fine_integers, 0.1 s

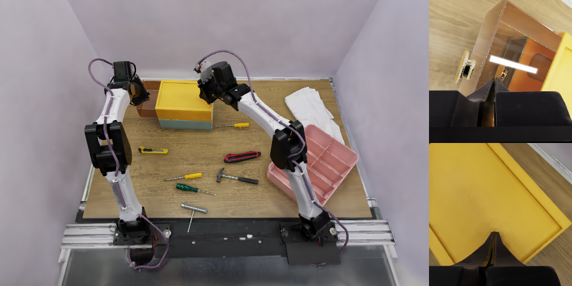R 525 88 164, 57 65 -50, 75 -66 0, 0. L 546 325 131, 69 -8 -72, 30 -88 38, 0. Camera -165 43 961, 50 -1 -87, -1 -100 0
52533,8777,16419,-22009,-9972,-12714,0,54574,32460,13099,26306,6282,10184,0

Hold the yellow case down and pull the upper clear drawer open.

52743,8781,15527,-22112,-10000,-12593,0,54494,32829,13869,26169,6067,10974,0
